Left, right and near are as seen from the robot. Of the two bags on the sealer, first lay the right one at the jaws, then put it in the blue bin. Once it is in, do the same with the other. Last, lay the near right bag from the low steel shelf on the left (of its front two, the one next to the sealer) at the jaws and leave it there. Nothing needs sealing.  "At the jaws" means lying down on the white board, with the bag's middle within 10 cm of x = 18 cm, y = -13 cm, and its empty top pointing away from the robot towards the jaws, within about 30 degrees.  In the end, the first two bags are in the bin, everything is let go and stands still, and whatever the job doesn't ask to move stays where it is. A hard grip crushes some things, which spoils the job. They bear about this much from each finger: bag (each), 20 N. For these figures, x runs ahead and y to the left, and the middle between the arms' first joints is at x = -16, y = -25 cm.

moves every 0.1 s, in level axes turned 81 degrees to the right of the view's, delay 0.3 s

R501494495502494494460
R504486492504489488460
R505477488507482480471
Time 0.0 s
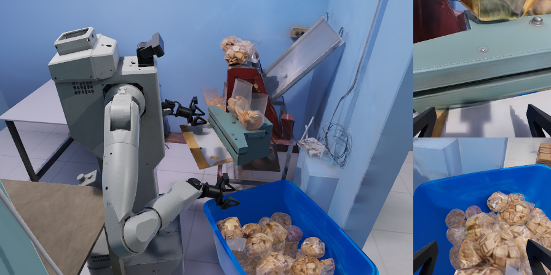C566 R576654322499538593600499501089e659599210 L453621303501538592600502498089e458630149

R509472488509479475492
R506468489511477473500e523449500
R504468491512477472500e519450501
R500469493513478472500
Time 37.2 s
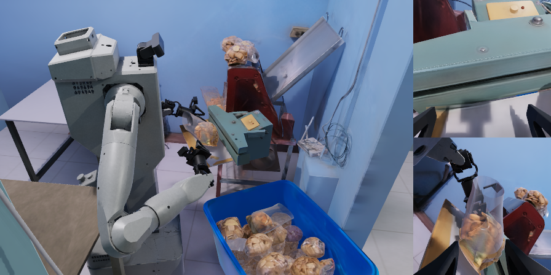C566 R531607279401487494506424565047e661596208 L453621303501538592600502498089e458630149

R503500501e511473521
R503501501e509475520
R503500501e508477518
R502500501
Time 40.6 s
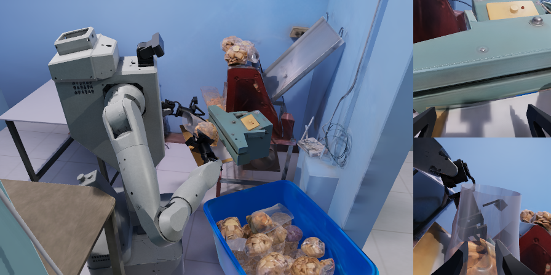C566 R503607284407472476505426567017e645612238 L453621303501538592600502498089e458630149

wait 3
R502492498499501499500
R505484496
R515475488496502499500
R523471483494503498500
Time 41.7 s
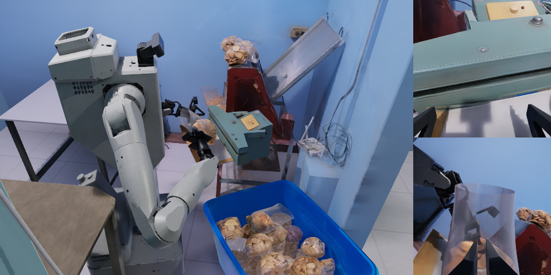C566 R509598280405474481505430571008e653602234 L453621303501538592600502498089e458630149

R554456469456514490500e551363448
R548456477446515489500e543358450
R532459494438516489500e532388462
R517463512431516489500e522419473
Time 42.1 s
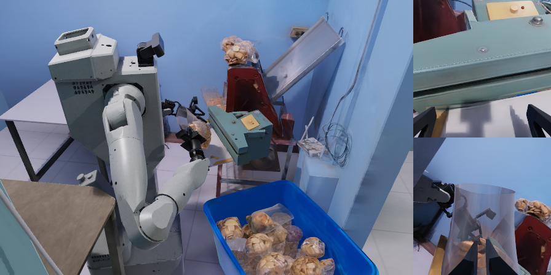C566 R519591274403476491507442581008e665585226 L453621303501538592600502498089e458630149

R499474526428514490500e510465490
R483487536427511491500e497508507
R470505537426508494500e486543523
R461517535426504496500e475565535
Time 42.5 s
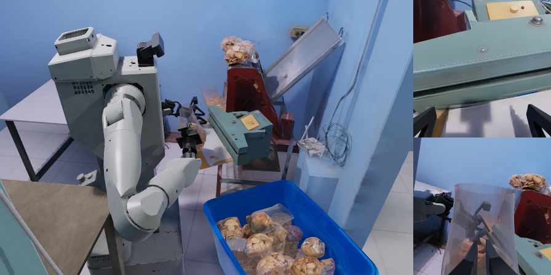C566 R525584275402483510514478596008e672568222 L453621303501538592600502498089e458630149

R459525532429502498500e469572541
R459529529432500499500e464572544
R464537526436500498500e464564542
R468541522440500497500e464557539
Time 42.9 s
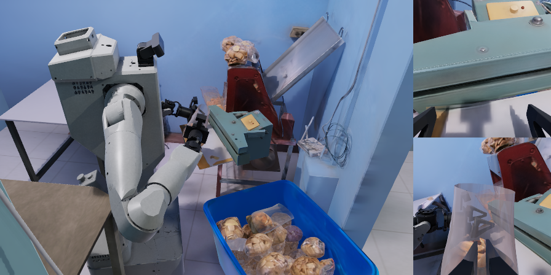C566 R521585287404501528526535590008e670572225 L453621303501538592600502498089e458630149

R473544517446501497500e467548532
R478547514452502496500e469541526
R484545511464502497500e475533516
R490541509476502497500e481526508
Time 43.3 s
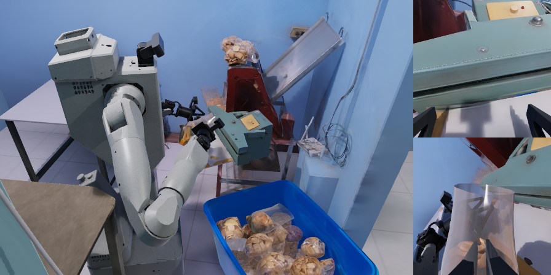C566 R513597296406522525532580551008e662589235 L453621303501538592600502498089e458630149

R495529506488502499500
R497520503495501500500
R498513499
R499511498
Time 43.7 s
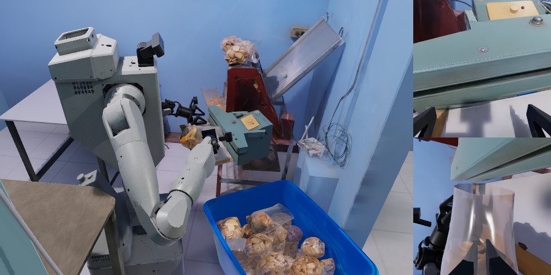C566 R508613302408536517538592512008e654600241 L453621303501538592600502498089e458630149

R500509497
R500509497
R500509497
R500509497
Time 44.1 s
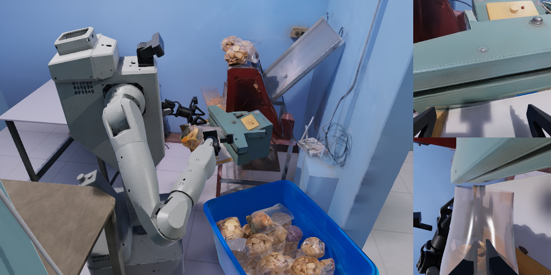C566 R508614303407534517536593509008e652601240 L453621303501538592600502498089e458630149

R500508497
R501508497
R501504498500499498540
R500501499500499498540
R499496501500500500535
R499495502500500501515
R499495501500500501506
R499495501
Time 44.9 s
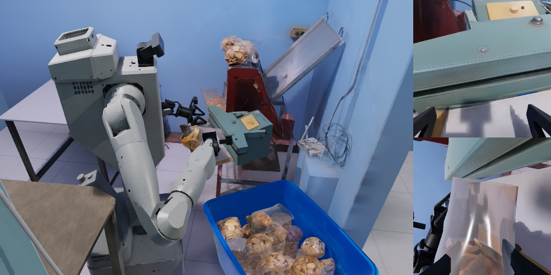C566 R508617302408537515539592509045e652601240 L453621303501538592600502498089e458630149

R499496501
R499496502
R499497501
R499498500
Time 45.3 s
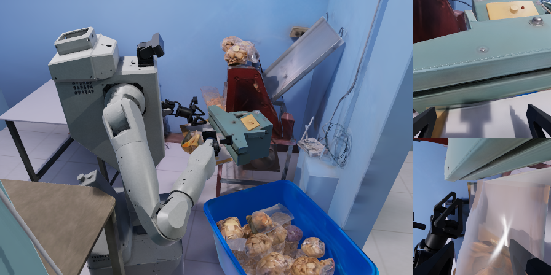C566 R508617302408537515539592508055e652601241 L453621303501538592600502498089e458630149

hold
hold
R501503500
R503506501
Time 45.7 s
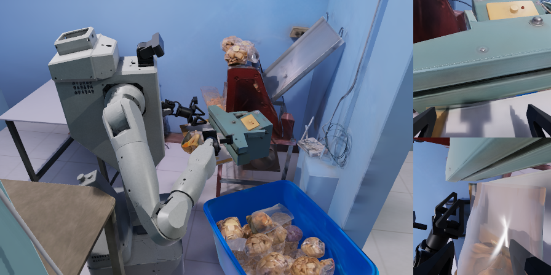C566 R508616302408537515538592509055e652601241 L453621303501538592600502498089e458630149

R503507501
R504509501
R503507500e499505493
R502504499e499505494
R501504499
R500504498
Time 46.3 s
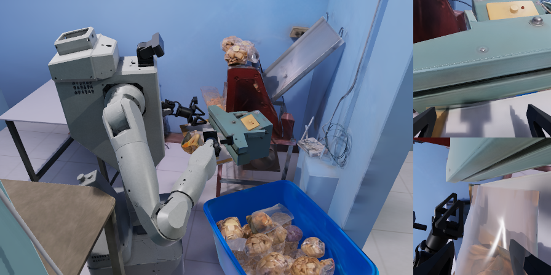C566 R508617303408536515537592509055e652602240 L453621303501538592600502498089e458630149

R500502500
R500502500
hold
hold
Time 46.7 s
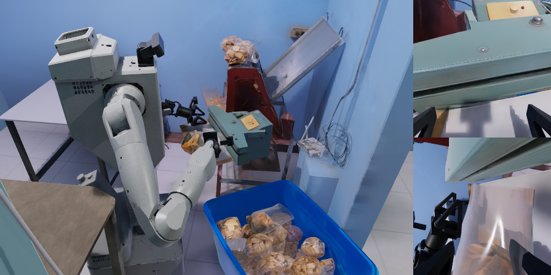C566 R509617303408536516537592509055e652603239 L453621303501538592600502498089e458630149

hold
R500501500500500500460
R500500500500500500460
R500500500500500500466
R500500500500500500487
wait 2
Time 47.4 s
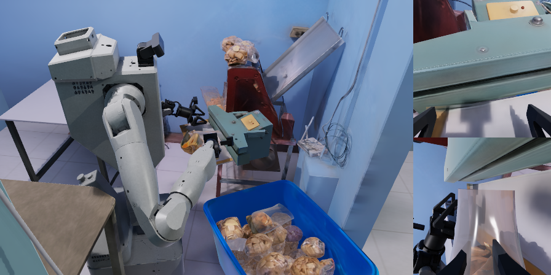C566 R509618303408536516538592509016e652603239 L453621303501538592600502498089e458630149

hold
hold
hold
hold
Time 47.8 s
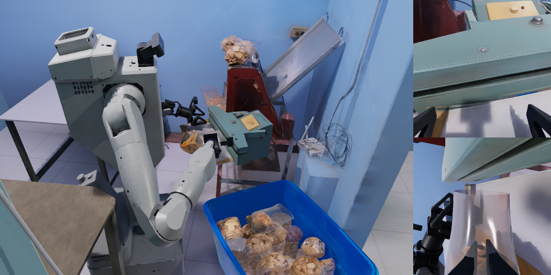C566 R509618303408537516539592509009e652602239 L453621303501538592600502498089e458630149

hold
R506487497501500502500
R511475495503499504500
R530464495508499508500
R550464499512499510500
R569470505515501512500e544433457
R580474508517502514500e543422454
R591480516518504515500e538417457
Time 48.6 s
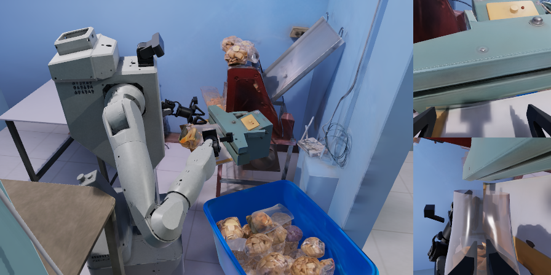C566 R513607301405526516528595515009e657596236 L453621303501538592600502498089e458630149

R602487523519506514500e533415462
R609497535518510511500e525423469
R612506542517512508500e518436477
R607521550512514503500e511457485
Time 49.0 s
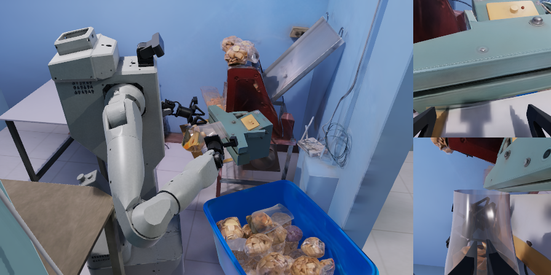C566 R532599304402508521514595529009e668579225 L453621303501538592600502498089e458630149

R594533554506515497500e505481493
R570538552499515494500
R549534546497513496500
R543540545494513495500
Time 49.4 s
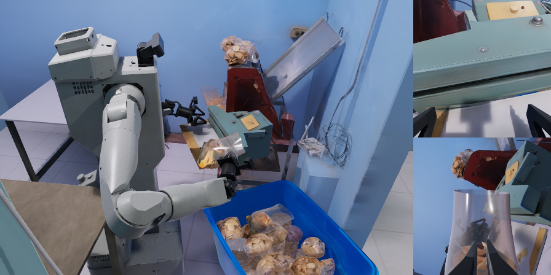C566 R567602320407495535511590542009e673563218 L453621303501538592600502498089e458630149

R544544548493513493500
R542543548492513493500
R540542548491514494500
R539545546490514494500
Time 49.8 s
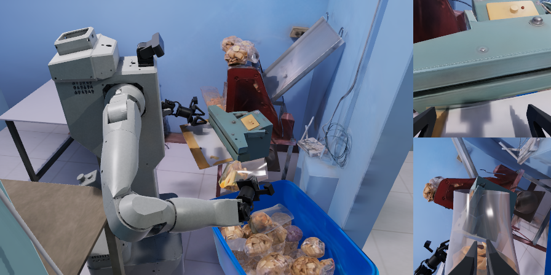C566 R589618338415505552526591534009e672568220 L453621303501538592600502498089e458630149

R538547544489513493500
R539551541487513492500
R539551538487514492500
R541553530486513490500
